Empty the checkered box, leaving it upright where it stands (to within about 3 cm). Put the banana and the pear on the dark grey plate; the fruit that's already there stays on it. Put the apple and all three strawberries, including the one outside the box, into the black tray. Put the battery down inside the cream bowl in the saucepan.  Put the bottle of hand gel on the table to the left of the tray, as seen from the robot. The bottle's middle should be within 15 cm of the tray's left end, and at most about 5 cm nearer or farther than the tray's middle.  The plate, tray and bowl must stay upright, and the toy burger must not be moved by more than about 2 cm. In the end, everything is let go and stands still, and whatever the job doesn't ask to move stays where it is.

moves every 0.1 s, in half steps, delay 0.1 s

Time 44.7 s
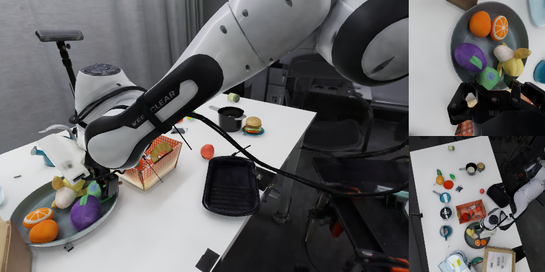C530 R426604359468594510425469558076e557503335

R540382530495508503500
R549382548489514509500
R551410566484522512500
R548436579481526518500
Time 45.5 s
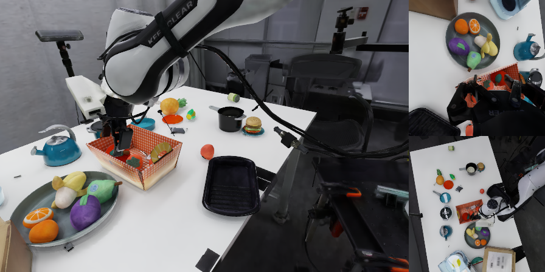C530 R436581375461592506441470575081e566481339

R505502571486522522500
R501502575485524524500
R496502565486522522500
R489512565489518519500
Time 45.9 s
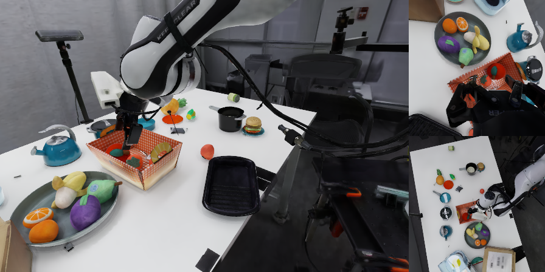C530 R439582386455589504453472584083e567480345

R481518555493512518500
R474522549495510514500
R469526545498508514500
R465526541499506513500
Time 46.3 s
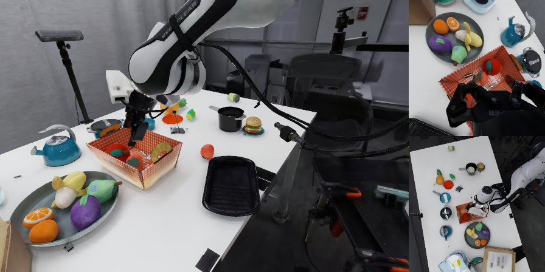C530 R440584393451587503460475588083e568481350

R458524533501504511500
R455522527501502511500
R453520523501502511500
R453520520501502511500
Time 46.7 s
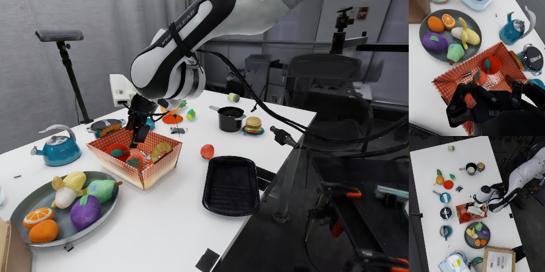C530 R440588396451587503462475589083e567483351

R455520522502502510500
R455520522502502510500
R458514521502502510500
R462510520502502510500
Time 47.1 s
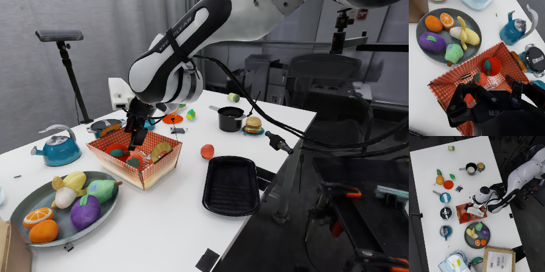C530 R438590396450587503462475589083e565486352

R466506521502502510500
R467504519502502510500
R470502519502502510500
R470502519502502510500
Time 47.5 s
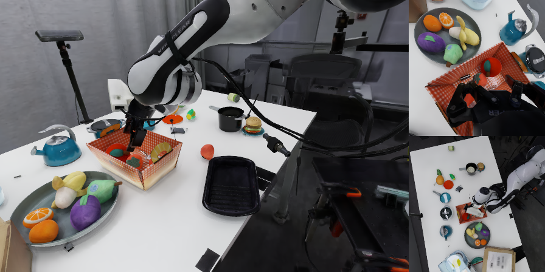C530 R437591396450587503462475589083e565487352

R474502517502502507500
R478502513502500507500
R483498507
R492496501
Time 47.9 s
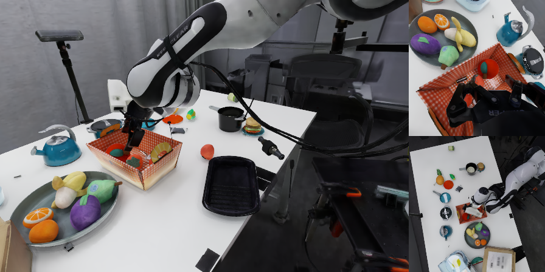C530 R434592399447585504464473589083e564490354

R497496497
R501496496
R504496495
R505498497
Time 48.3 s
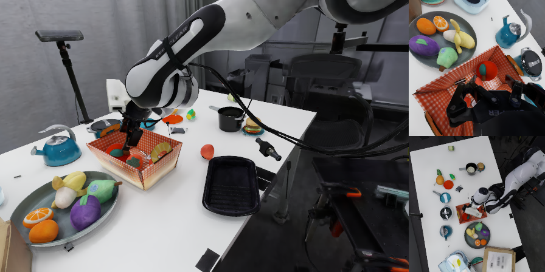C530 R433591399446584504464472589083e563491354

R507500498
R507500498
R507500498
R507500498
R507500498
R507500498
R506498500
R504498498
R504496498
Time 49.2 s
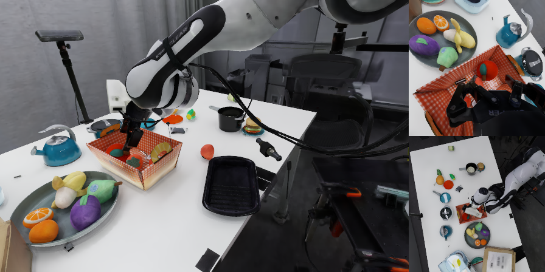C530 R433592399446584504463473589083e564491354

R504496498
R503496500
hold
hold
hold
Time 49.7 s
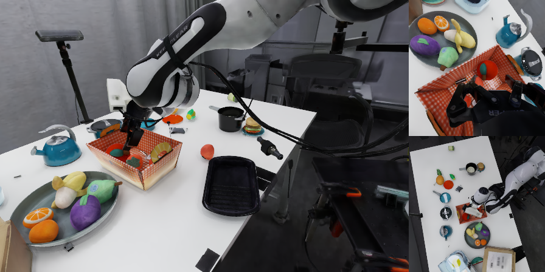C530 R433591398446584504463473589083e564490354

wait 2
R490516502500500497500
R480532504498500496500
R469550505497500495505
R461562508495500493505
R458558511495500493500
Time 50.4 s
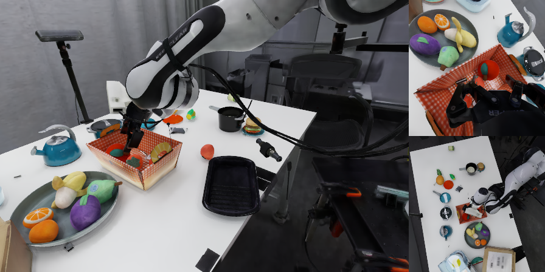C530 R433593398447585503462474589087e563492354

R458554511
R460546510
R462540507
R465536507
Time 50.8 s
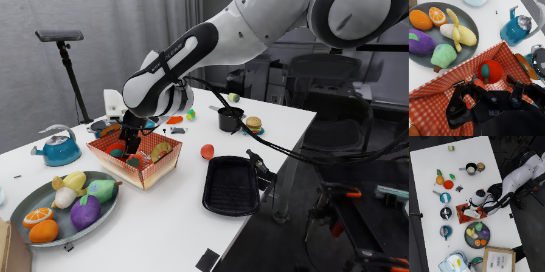C530 R430600399449586502461475589088e561500355

R469532505
R472530505
R473530506
R475530505
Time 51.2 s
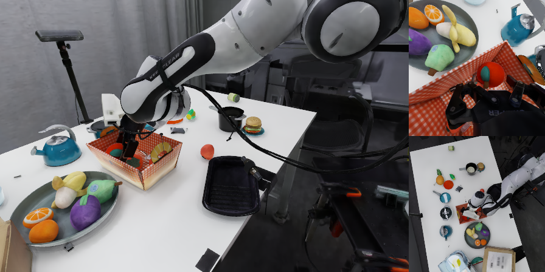C530 R427603399449586502461475589088e559505355

R478528504
R480522504
R483518504
R486514504
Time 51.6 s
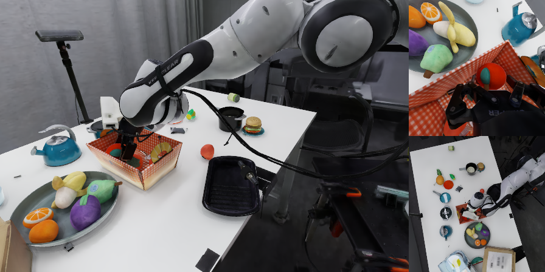C530 R426605399449586502461475589088e559508356

R489512504
R492512503
R489508504
R487500502
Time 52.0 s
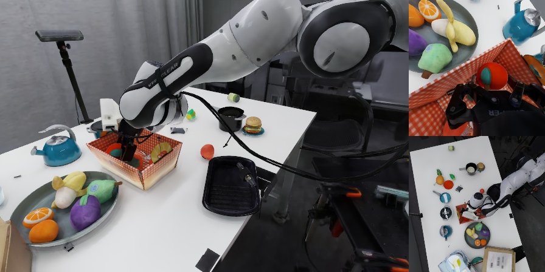C530 R426607399450587501461477589088e558510356

R487494502
R490492502
R496492502
R499494502
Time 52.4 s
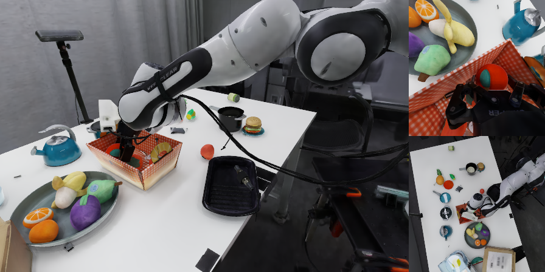C530 R424607399450586502462476589088e558513356

hold
hold
R504500498
R504500498
R504500498
R506500500
R504500498
R504500498
R504500498
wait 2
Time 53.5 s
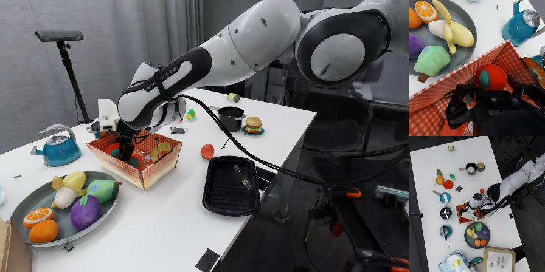C530 R424607399450586502462476589088e558513356

hold
R500496500
R500496500
R500498500500500503488
R497502500500500503488
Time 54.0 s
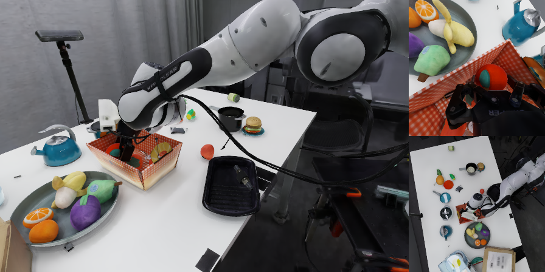C530 R424607399450586502462476589087e558513356

R497502500500500503460
R497502500500500503460
R497502500500500503460
R497502500500500503460
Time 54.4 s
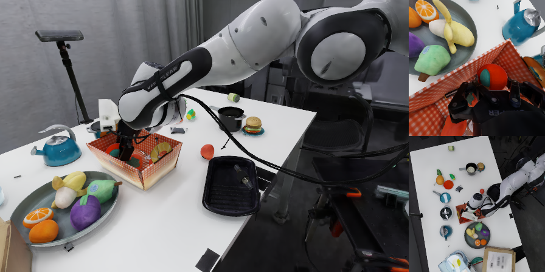C530 R424607399450587502462476589072e558513356

R497502500500500503460
R497502500500500503460
hold
hold
